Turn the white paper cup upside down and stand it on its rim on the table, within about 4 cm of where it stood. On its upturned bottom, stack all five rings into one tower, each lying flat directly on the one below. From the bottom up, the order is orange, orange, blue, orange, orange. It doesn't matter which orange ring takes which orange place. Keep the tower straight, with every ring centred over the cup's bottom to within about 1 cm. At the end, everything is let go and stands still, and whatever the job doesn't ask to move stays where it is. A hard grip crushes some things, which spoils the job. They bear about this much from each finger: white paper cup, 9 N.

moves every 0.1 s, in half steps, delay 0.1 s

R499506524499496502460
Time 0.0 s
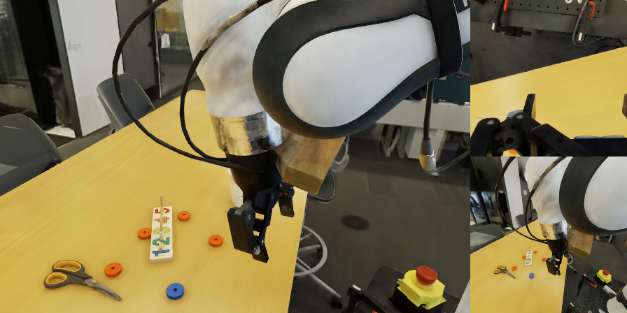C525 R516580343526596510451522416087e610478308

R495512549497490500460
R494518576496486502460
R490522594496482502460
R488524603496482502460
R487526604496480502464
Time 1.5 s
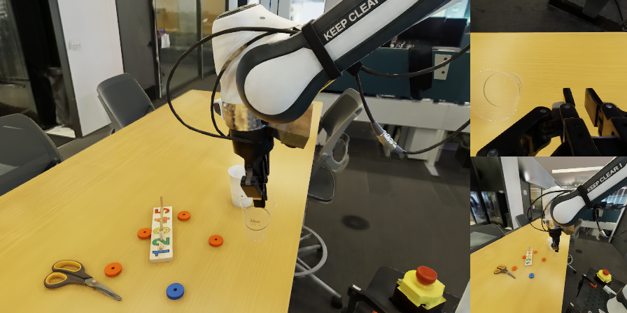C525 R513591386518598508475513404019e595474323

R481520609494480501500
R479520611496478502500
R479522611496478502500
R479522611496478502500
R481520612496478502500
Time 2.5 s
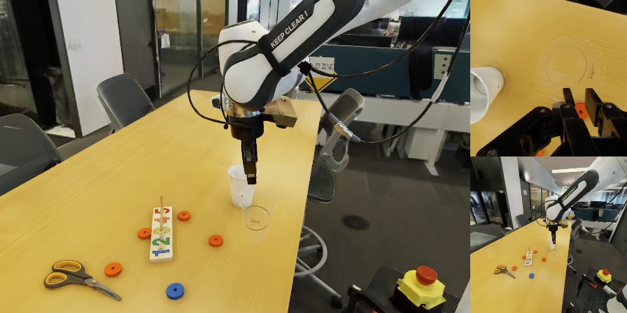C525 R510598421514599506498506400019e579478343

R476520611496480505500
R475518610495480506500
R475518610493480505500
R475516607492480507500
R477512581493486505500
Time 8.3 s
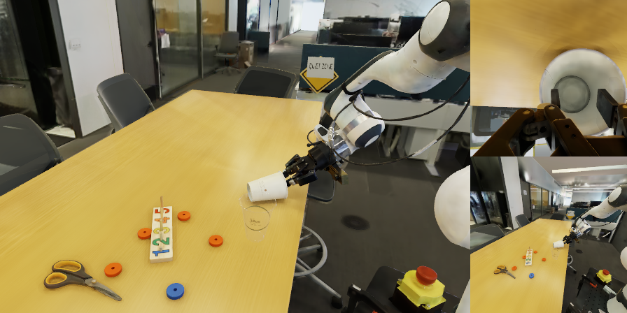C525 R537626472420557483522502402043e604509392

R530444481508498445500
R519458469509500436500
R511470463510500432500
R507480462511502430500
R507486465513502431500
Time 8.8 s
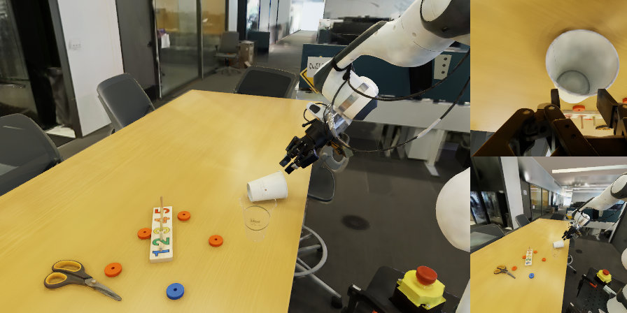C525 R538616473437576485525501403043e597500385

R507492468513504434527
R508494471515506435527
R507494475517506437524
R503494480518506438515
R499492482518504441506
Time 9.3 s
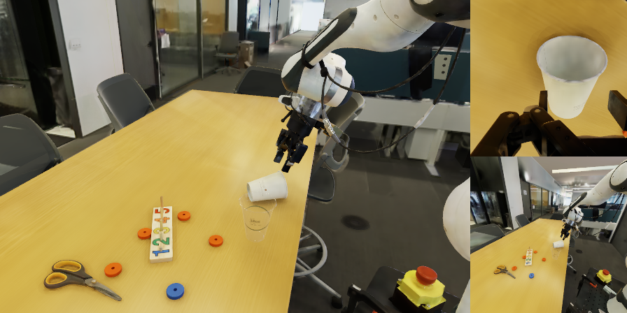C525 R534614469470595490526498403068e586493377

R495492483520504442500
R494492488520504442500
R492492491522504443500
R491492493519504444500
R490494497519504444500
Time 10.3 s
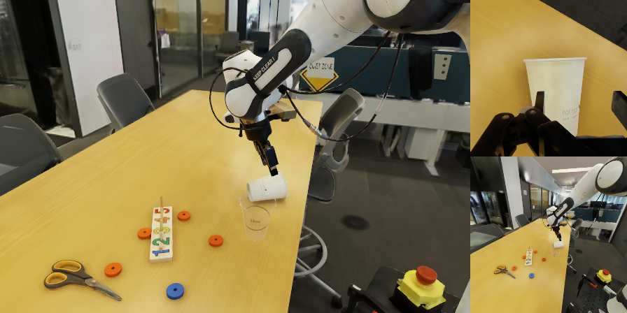C525 R527614463537593506524497403071e565496373

R491516521517502462500
R496510522516502467500
R496508522517502465500
R492506519517500472500
R491506518517500472500
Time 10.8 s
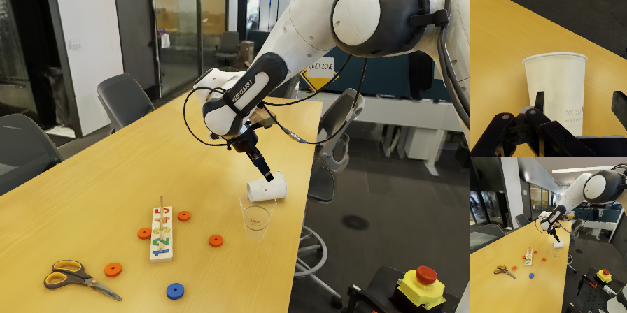C525 R525618462556583510523496403071e555504375

R491506518515500471500
R491506518516500470500
R491504518516498477500
R492500519515498484500
R497494520513498490500
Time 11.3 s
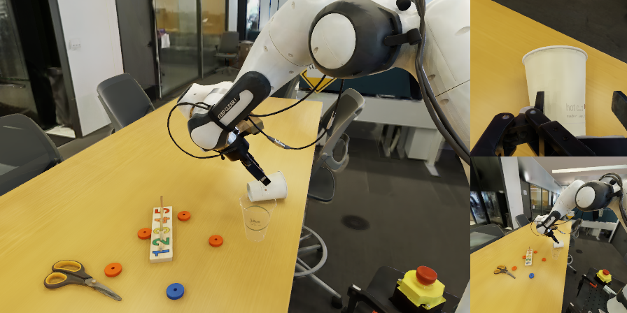C525 R523621462567574512523495403071e549510376

R501488521512500491500
R502486520511500493500
R500486516511498493500
R499492512509498495500
R498496503505498497500
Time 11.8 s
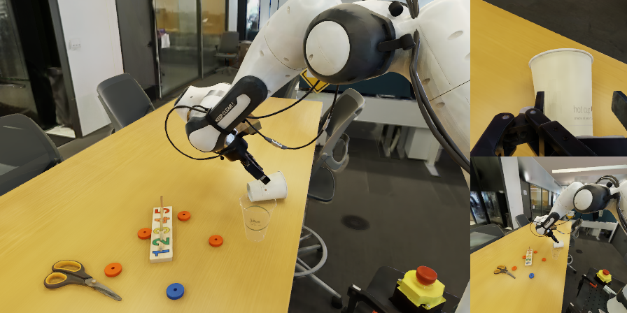C525 R524620464568572515523498403071e547512376

hold
hold
hold
hold
hold
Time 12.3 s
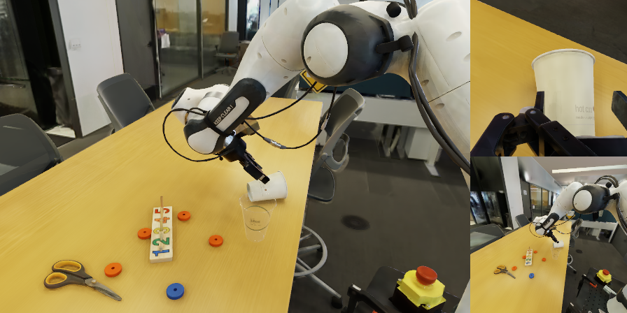C525 R523619465569570517524500403071e546512375

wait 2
R500506503
R501512506500498500500
R499512507
R498516509502496501500
R497520513
R496518512500496503500
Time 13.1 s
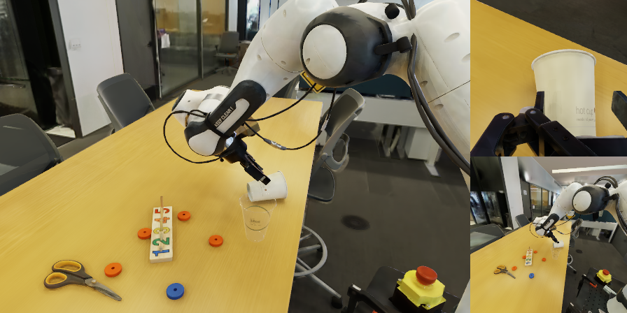C525 R524620465570569517524499403071e546513376

R495522513499494504500
R493524515501494506500
R495522516501494506500
R497522513499496504500
R498524509
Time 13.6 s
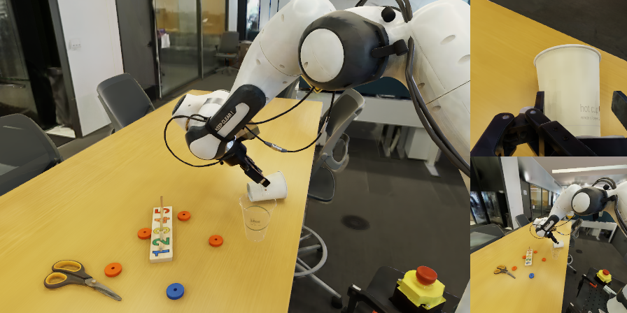C525 R524623465570569518526499403071e546514376

R498522509
R497524508501496506500
R497524508501496506500
R497520508
R498516506
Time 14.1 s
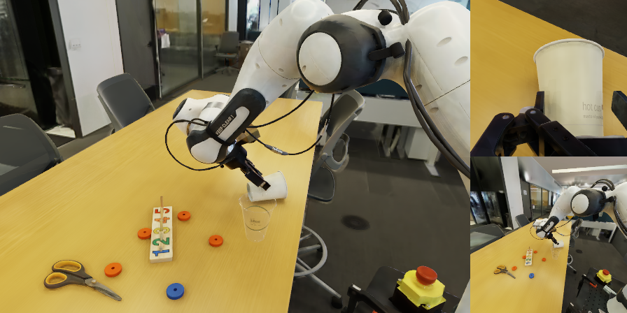C525 R524625465570569518526499404071e545515377

R498512506
R498510506
R498510506
R500508503
R502506501
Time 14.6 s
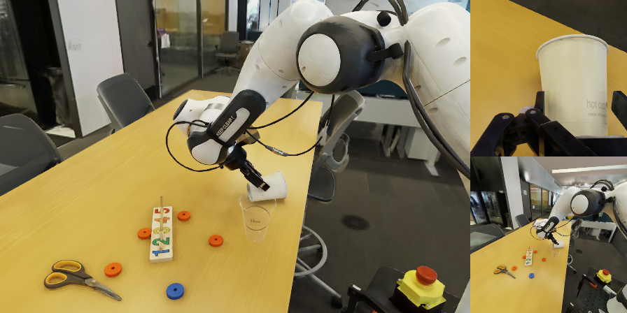C525 R524627466569570519527499404071e545516377

R502504497
R501502496
R499502494
R498502496
R500504497
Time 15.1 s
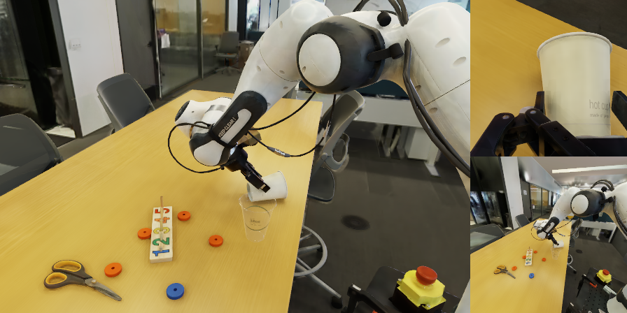C525 R524628467568571519527500404071e546516377

R498504499
R498506499
R498508499
R498508499
R498510499
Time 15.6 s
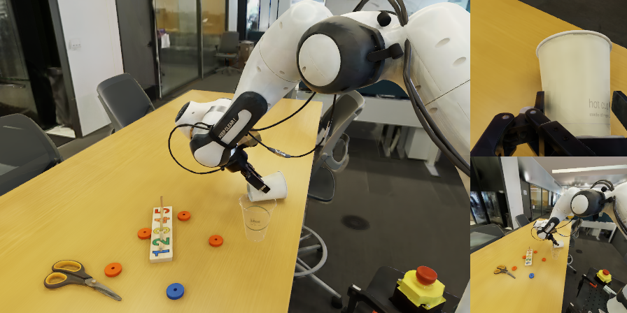C525 R524629466568571519527500404071e546516377

R497510500
R497510500
R497510500
R497510500
R497510500
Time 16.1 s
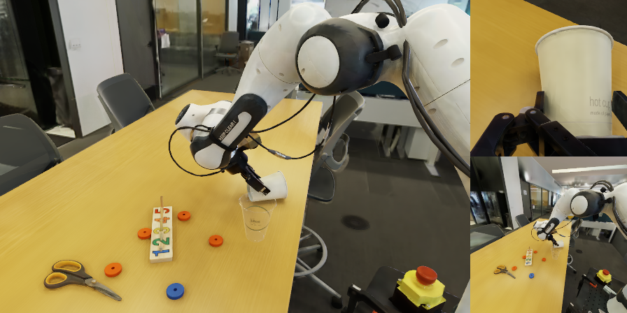C525 R524630466568571519527500404071e545516378

R497510500
R497510500
R496514502
R496516502
R496518502
R496520502
R496522502
R496524502
R496526502
R500500500
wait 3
R500490500
R500482500
R500462500
R500444500
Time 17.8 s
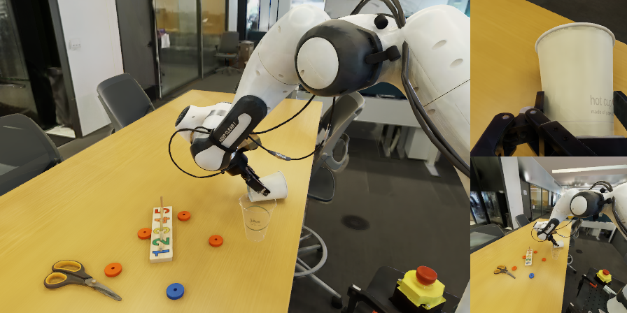C525 R524630466568571520527500404071e545516377

R501422498
R502410494
R506426489
R507450485495498496500
R508472483495498496500
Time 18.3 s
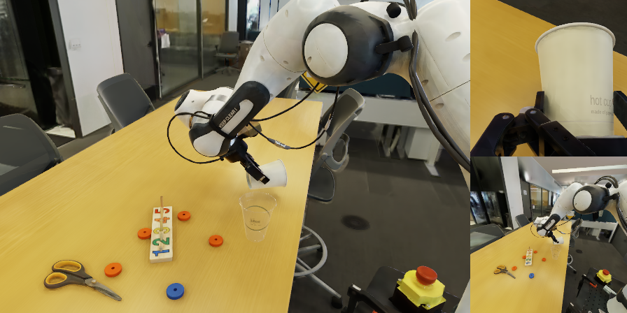C525 R523621468567571521527503404071e547512376

R509486482494500495500
R508488483494500495500
R507486485494500495500
R504486488
R502488491
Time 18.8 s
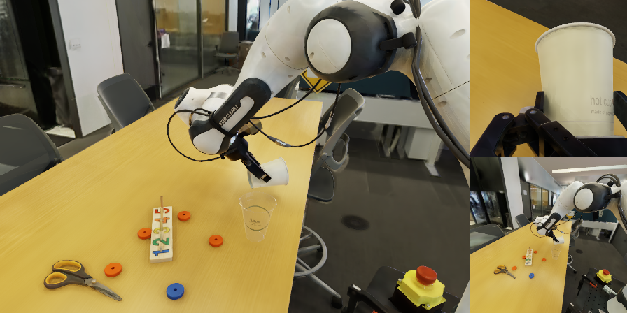C525 R524619467568571520527501404071e548511375

R499492494
R500496497
hold
R500502497
R500504497
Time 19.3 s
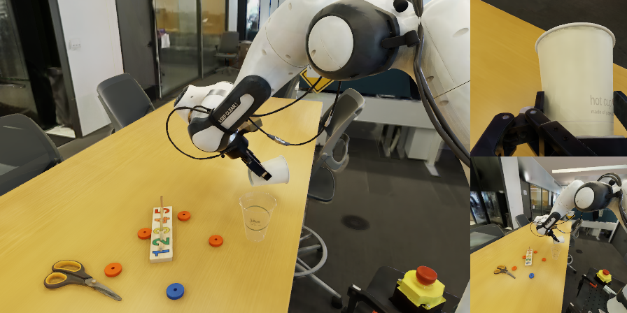C525 R524618466568570519528500404071e548510375

R500504497
hold
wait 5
R493500499497500513500
R488500499493500528500
R483498499491498541500
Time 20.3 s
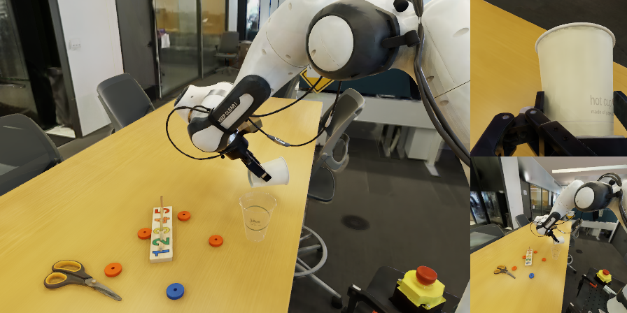C525 R523618465567572518527499404071e549510375

R486494499489498550500
R488490496486498553500
R488488493485498555500
R486488489485498555500
R483488489487498556500
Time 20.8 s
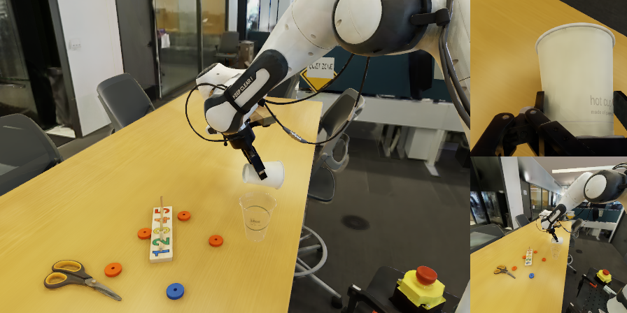C525 R520617466543590511526499404071e558502375

R481488488487498556500
R481488488488498554500
R483488489488496554500
R482488491488496554500
R483490492488498554500
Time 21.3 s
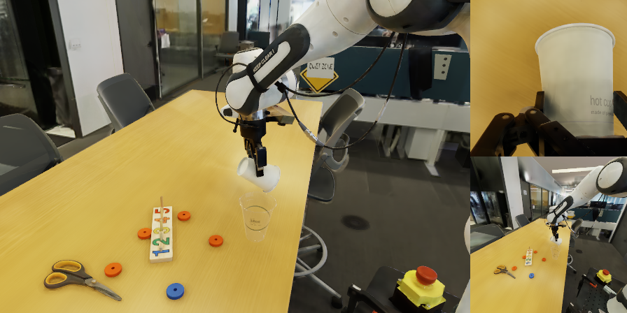C525 R516615464509600501526499403071e569495374

R483492492489498553500
R484494495489498553500
R482496496492498552500
R484498498492498552500
R483500499492500552500
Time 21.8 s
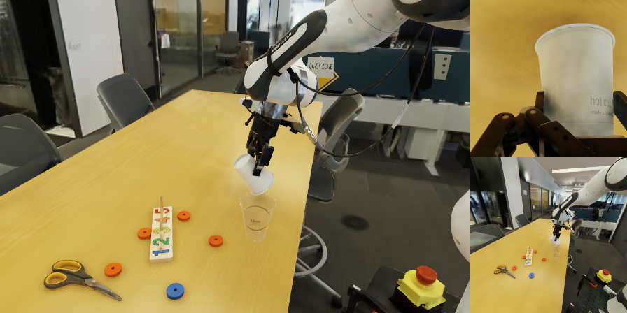C525 R512614462475596491527498404071e578493376

R483504499492500552500
R482510504492500552500
R479520507492500552500
R478528508489500553500
R477534507489500553500
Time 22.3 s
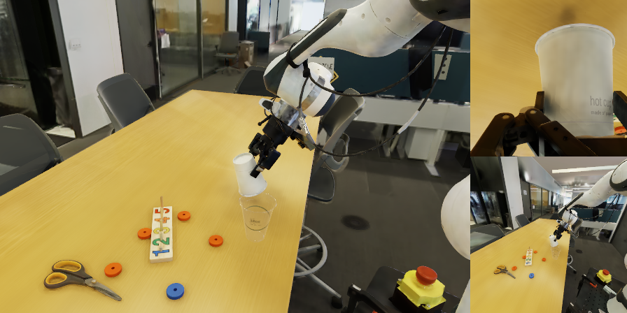C525 R509614460445582485526500403071e587495380

R477538507486498553500
R479542511491498544500
R479546517493498535500
R481540521496500525500
R483532522499500517500
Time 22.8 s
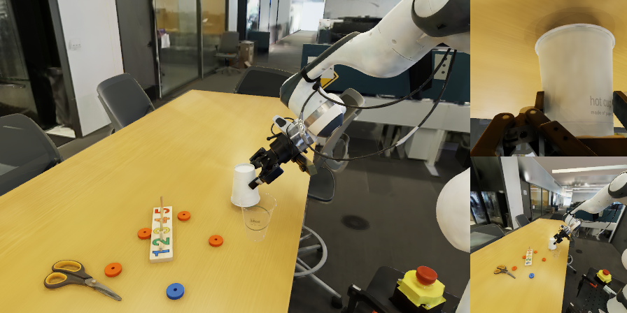C525 R507622458427566480526499404071e594503388

R486516522500500513500
R488504521501500508500
R491498521502500507500
R494498518502500507500
R495498516501500506500
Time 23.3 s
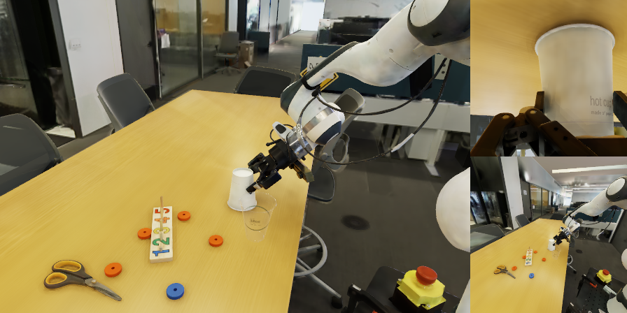C525 R506625458425563479527500404071e595507391

R496500518501500506500
R498502516501500506517
R500502510501500506517
R499502504500500503514
R500502500499500502505
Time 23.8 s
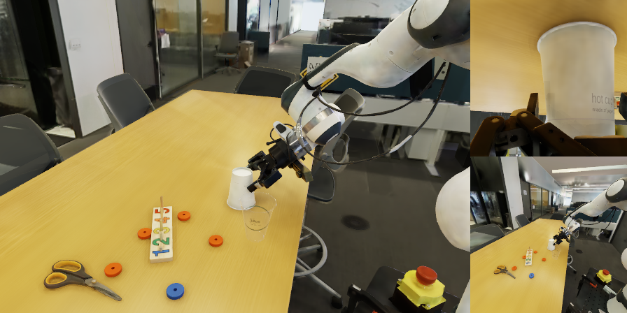C525 R506625460424561480526501403085e596508392

hold
R498498496
hold
hold
hold
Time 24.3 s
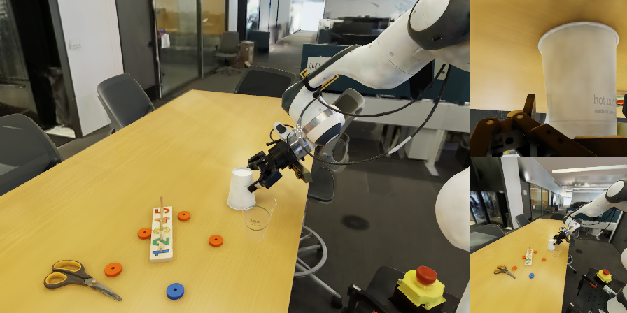C525 R505625460423560480526501403088e597509393

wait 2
R514474501
R526448505501500496500
R539424508505500481500
R551408509507500465500
R542414492510500452500
R528426471512500443500
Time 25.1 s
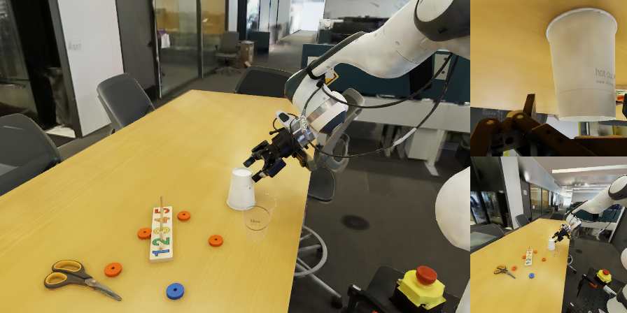C525 R509616464427565481526502404088e596503388

R504442442513500441500
R488454427514502440500
R480464421515504445500
R479468420517504450500
R479472423517506455500
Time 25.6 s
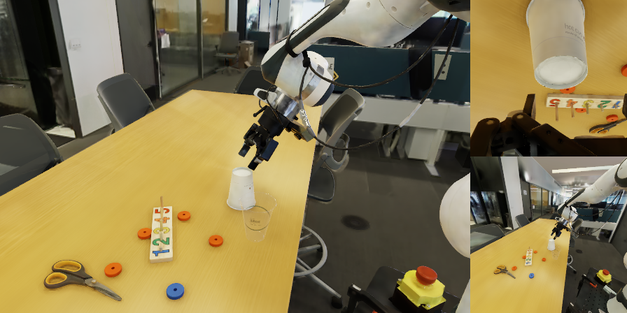C525 R505605454451585483529498404088e586491374

R480472428518506458500
R477474429518506461500
R476476430517506462500
R473482431517506465500
R471488429517504465500
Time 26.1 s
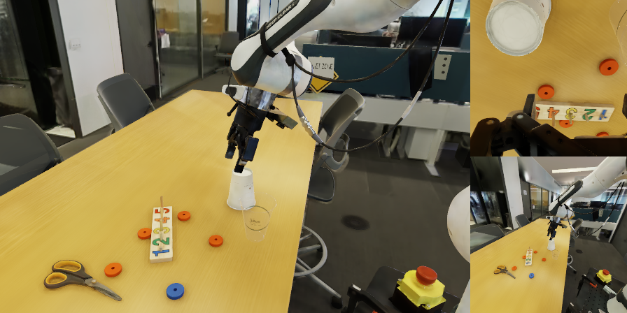C525 R496601439474596489529497404088e579484362

R473502428517504465500
R476514427516504464500
R482532432514504465468
R485544438514504465468
R491562453512504471471
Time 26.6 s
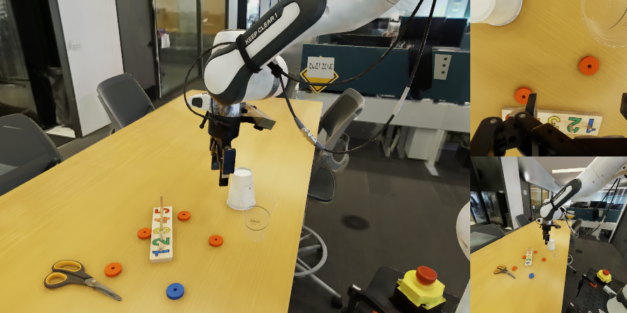C525 R489603425495600497529499404080e574483358

R492576461510504475481
R497588472509502479490
R499592479508502481500
R497568488507502488500
R493560492507502491500
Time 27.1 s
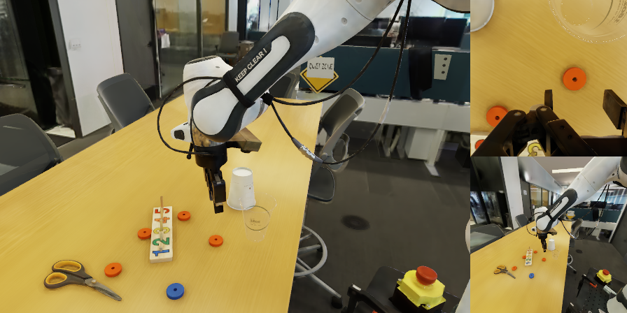C525 R489617416511599501528498404055e568487360

R490550497508502493500
R487546497509502495500
R483540499508502496500
R482536501508500496500
R479532504507500498500
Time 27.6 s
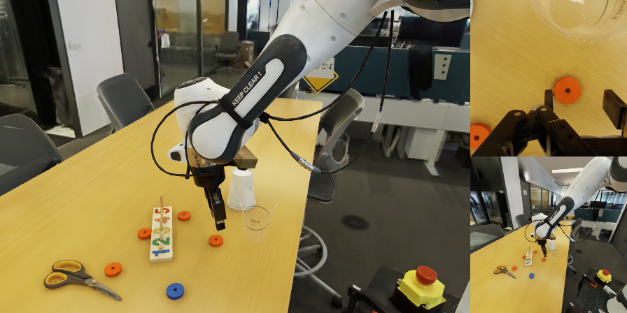C525 R491625412517598502528497404055e564490363

R481528505508500499500
R482526506507502501500
R483524505507502501500
R482524506507502501500
R482524506507500501500
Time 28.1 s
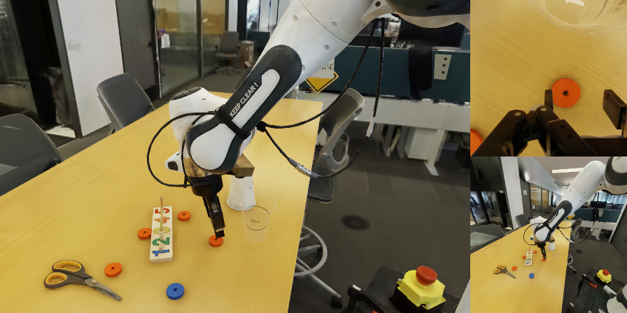C525 R490630411520598503528497404055e561492364

R481518508507500501500
R481514508506500502500
R481508511506500502500
R483506512506500502500
R484504510506500502500
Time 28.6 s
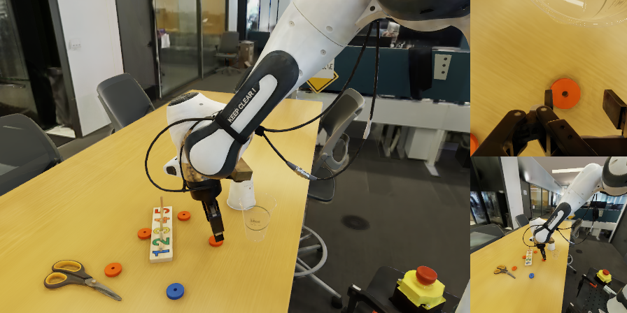C525 R490632410521598503528497404055e560493365

R485506509506500502500
R487506507
R489504504
R495502503
hold
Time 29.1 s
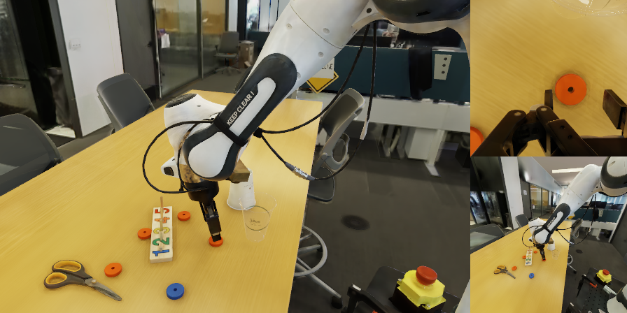C525 R488632412520598506528500404055e559494365

hold
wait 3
R506516502
R511532506
R512540504
R512540501
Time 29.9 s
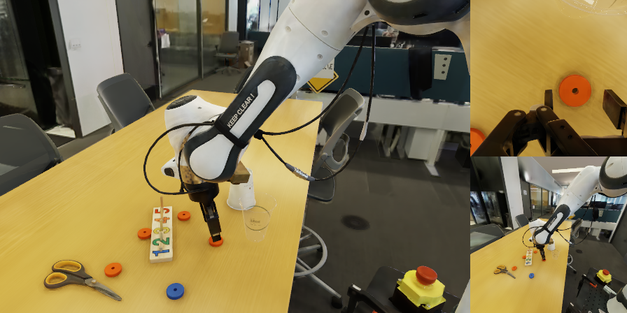C525 R489634413520598506528500404055e558495366

R507528498
R504514495
R502504497
hold
hold
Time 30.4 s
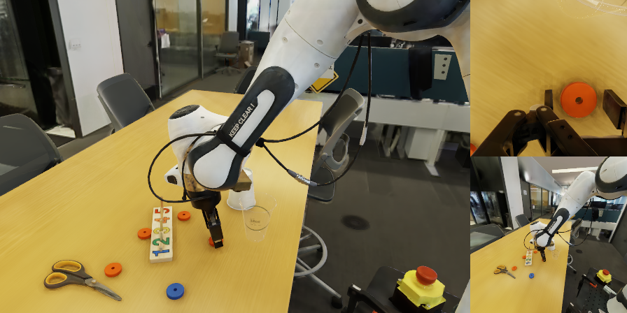C525 R490638413520598506528500404055e557497368

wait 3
R502498497500500500460
R502498497500500500460
R502498497500500500460
R504498498500500500460
R504498498500500500463
